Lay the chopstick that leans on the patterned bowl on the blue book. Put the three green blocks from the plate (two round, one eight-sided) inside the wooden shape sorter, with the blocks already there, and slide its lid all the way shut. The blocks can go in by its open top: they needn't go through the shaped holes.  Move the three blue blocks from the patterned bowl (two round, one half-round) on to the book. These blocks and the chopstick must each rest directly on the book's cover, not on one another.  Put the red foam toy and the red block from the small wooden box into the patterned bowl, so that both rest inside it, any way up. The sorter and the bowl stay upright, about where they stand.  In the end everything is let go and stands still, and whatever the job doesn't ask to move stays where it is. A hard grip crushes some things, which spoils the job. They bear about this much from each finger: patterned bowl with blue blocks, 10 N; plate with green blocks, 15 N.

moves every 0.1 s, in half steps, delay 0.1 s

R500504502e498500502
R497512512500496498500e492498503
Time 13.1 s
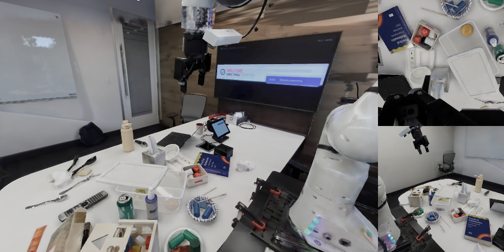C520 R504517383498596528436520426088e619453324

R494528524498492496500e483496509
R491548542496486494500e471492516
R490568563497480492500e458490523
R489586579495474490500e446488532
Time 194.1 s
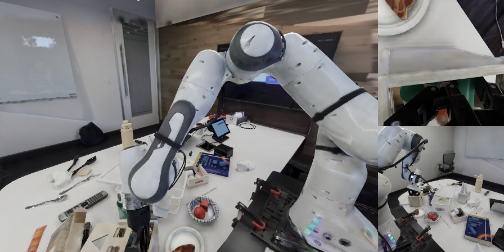C520 R470640326513593466500466406028e539492365

R502496500500500500507
R502496500500500500507
R502496500
R502496500
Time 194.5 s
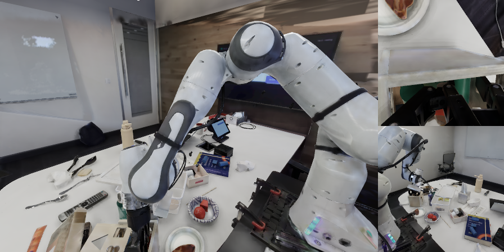C520 R470640326513593466500466406034e539492365

R504496500
R504498500
R504498500
R504500500
R506500500
R506500498
R512482501
R518464501500500496500
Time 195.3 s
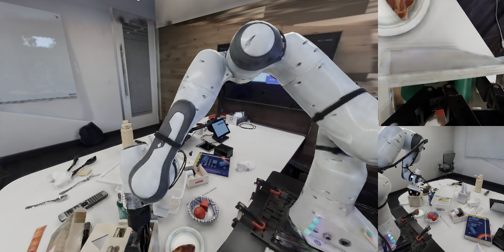C520 R470639326513593466500466406034e540492365

R516438503
R512420505
R495406510510500501500
R481400517518500503500
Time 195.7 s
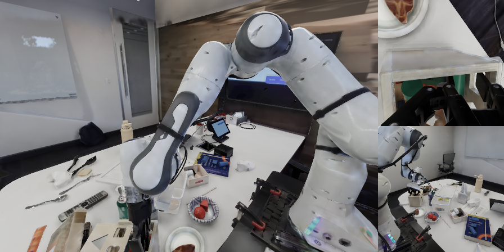C520 R471632327513594467500467406034e543487364

R460410521530500506500
R446424524540500509500
R446448524540500509500
R451466519534500506500
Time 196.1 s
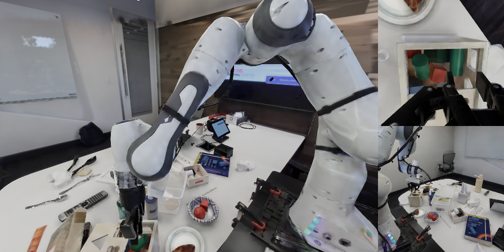C520 R465619330508598480501480402034e547478359

R457480515524500504500
R461490517518502503500
R467496518514502501500
R469498516512500501500
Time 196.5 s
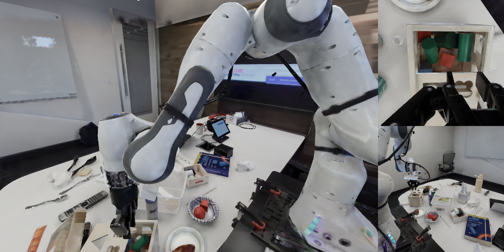C520 R460615332504600492501492400034e548476352

R471498510510500501500
R469498508510500501500
R470498506510500503500
R472498504508500501500
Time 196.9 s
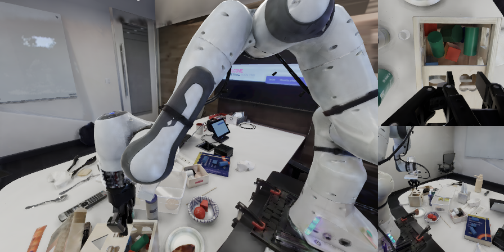C520 R457615333502600496500496400034e548476351

R478502503506500500500
R482502503
R486504503
R486504503
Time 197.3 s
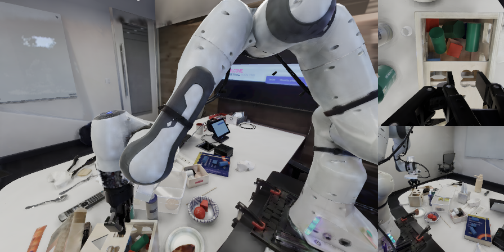C520 R456614334501600498500498400034e547476349

R486504501
R488506499
R490508497
R494510498
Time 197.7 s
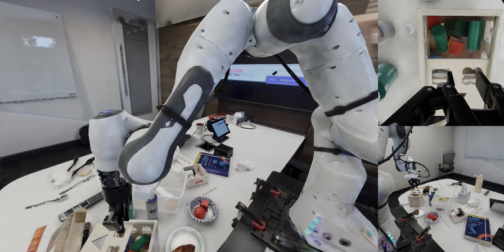C520 R454613334500600500500500400034e547476349

R496510500
R498506502
hold
hold
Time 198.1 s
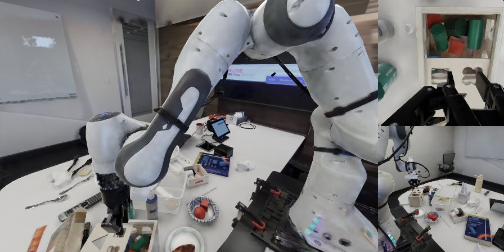C520 R454615334501600500500500400034e546478348

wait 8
R482500499500500506500
R462502497499500514500
R432506497500500526465
R410514498500500536465
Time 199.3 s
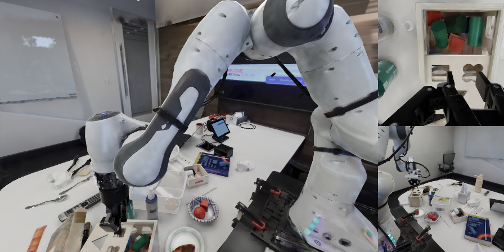C520 R451614334499600500500500400032e546478349

R420520499500500530470
R414526498500502532480
R402528497500502536491
R404526496500502536500
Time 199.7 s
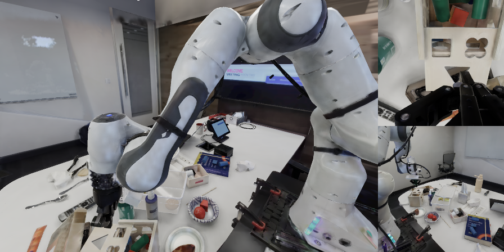C520 R441615334484599499501499400000e543481348

R402532495500502532500
R398536495500502530500
R404534496500502528500
R408542496501500522500
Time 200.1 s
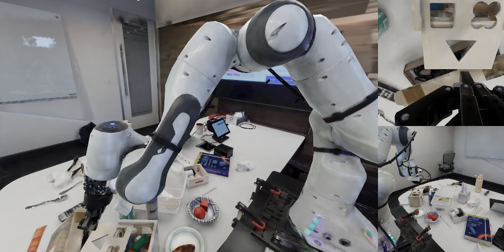C520 R429617334470595499500499400000e539487347

R416548496501500516500
R428544497501500512500
R440546498501500510500
R454548499501500508500
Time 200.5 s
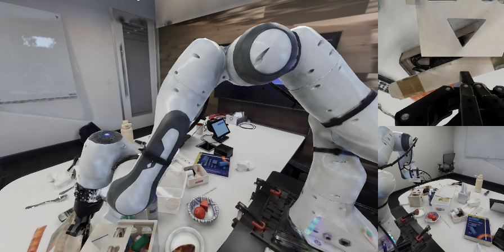C520 R419623334465594499500499400000e534496346

R464544498501500508500
R478538499
R486530497502500506500
R492526497
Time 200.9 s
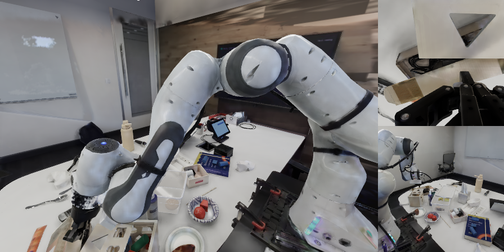C520 R418628334465594499500499400000e532501346

R492518497
R496516498500500504500
R498518498
R502518498
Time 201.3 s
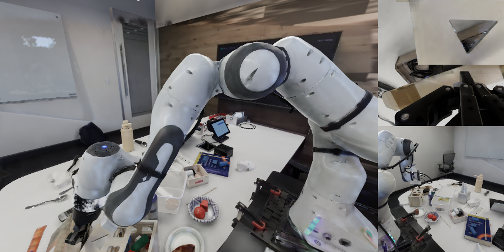C520 R418630334465594500500499400000e531502345

R500516498
R498514498
R496510500
R496508500
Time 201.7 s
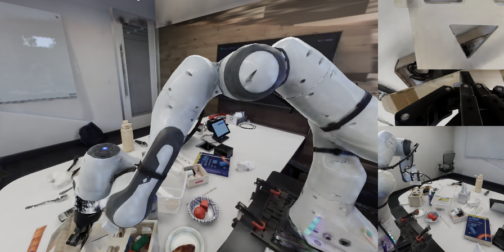C520 R419631334466594500500499400000e531502346

R496506500
R496506500
R498508500
R500506498
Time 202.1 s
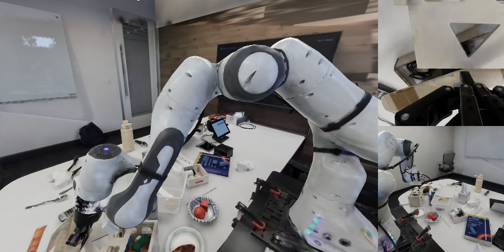C520 R418632334464593499500499400000e531503346

R502504498
hold
hold
R502496500
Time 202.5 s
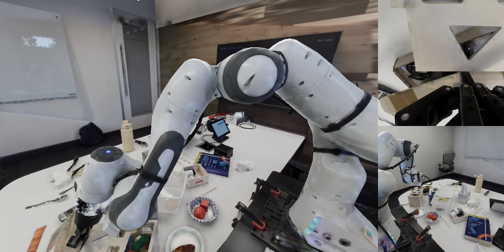C520 R418633334463593499500499400000e530504345

R502496502
R502496502
R502496500
R502496500
R502496500
hold
R510500501
R518502499500500502500
R536504498
R552502500
R566500500
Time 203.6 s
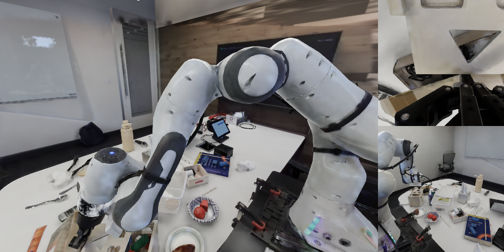C520 R421633334461592499500499400000e531502345

R574498501
R562496500
R558496500
R552496500
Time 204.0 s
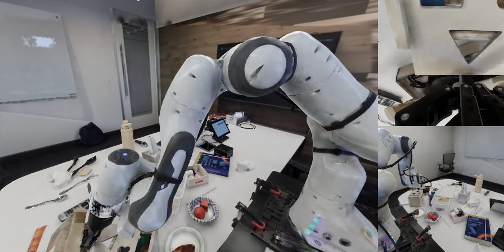C520 R428633334461592499500499400000e533498343

R544496501
R540496501
R534498500
R532498500
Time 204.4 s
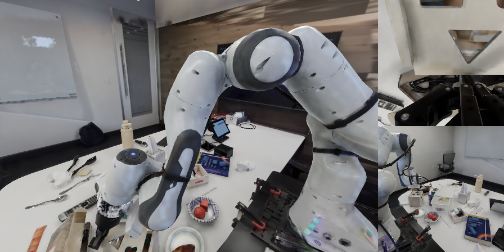C520 R433633334462592499500499400000e534496343

R530498500502500496500
R528498500
R528498500
R524498500
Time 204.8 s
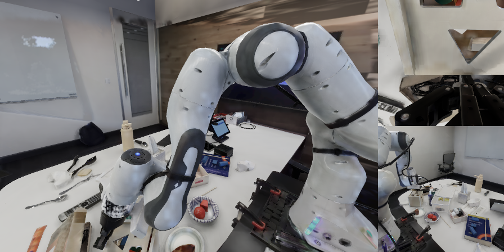C520 R436633334462593500500499400000e535494342

R518498499
R512500499
R508500501
R506500500
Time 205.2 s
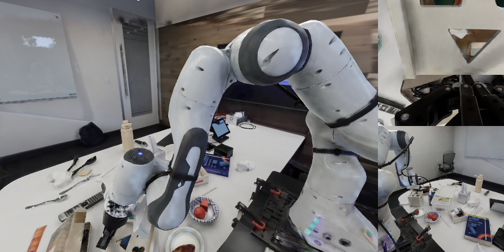C520 R438633334463593500499500400000e535493341

R504500500
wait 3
R504484500500500496500
R506468500500500494500
R510434501501500492500
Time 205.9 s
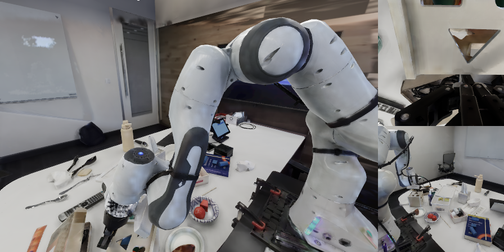C520 R439632334463593500500500400000e536491341

R512404499499500492500
R530382498499500484540
R548370501500498474540
R568380503499496462540
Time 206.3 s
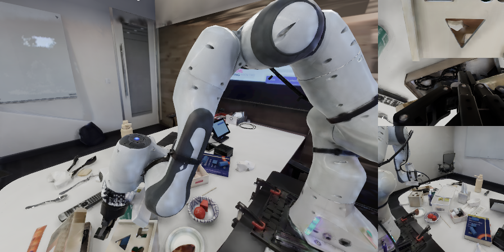C520 R441619334468595501498500400014e543482344

R576394501499496456540
R574412499497496456540
R569428493495496458540
R547444485492496465540
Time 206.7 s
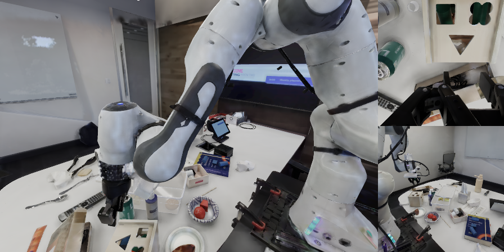C520 R450606336487599503498503400048e551472347

R525452484492498471535
R503468482491498483525
R491480483489496489515
R487490483488496493506
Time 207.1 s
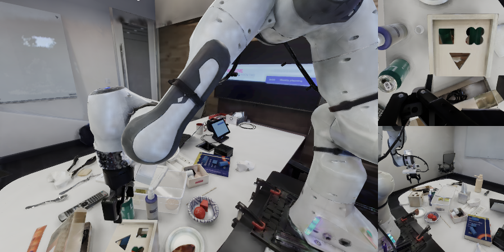C520 R457599336499600504498504400085e555468347

R487494483488496495500
R485494483490498495500
R485494481490498497500
R485496485492498497500
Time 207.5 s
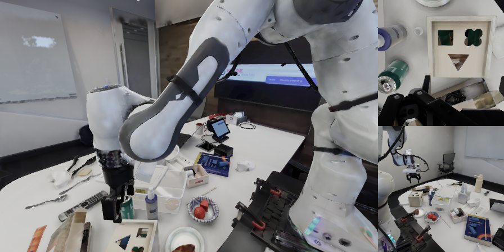C520 R457599335500600503499503400088e555468348

R487500489494498498500
R490506495
R494508498
R498508500
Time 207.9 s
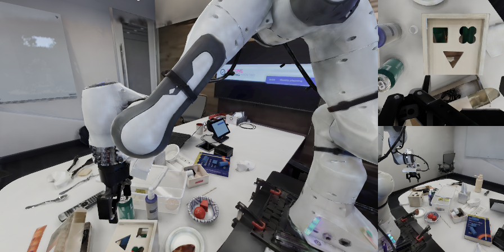C520 R455598334502600500500500400088e555469348

hold
hold
R500496500
R500496500
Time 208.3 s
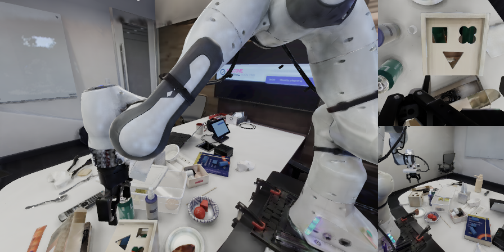C520 R455599334502600499500499400088e554470348

R502496500
R502496500
R502496500
R502496500
R502496502
R502496502
R502496502
R502496502
R504498502
R504498500
R504500500
R504500500
R504502500
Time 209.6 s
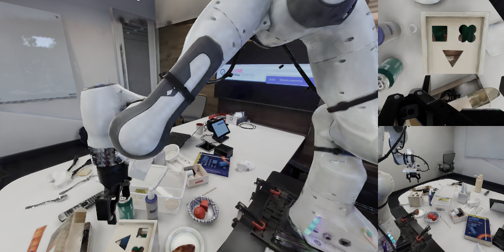C520 R455598334502600499500499400088e554470348

R504502500
R504502500
R504500502
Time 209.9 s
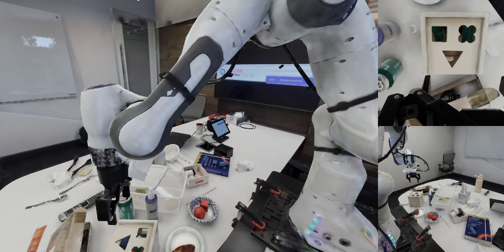C520 R455598333502600499500499400088e554470348

done
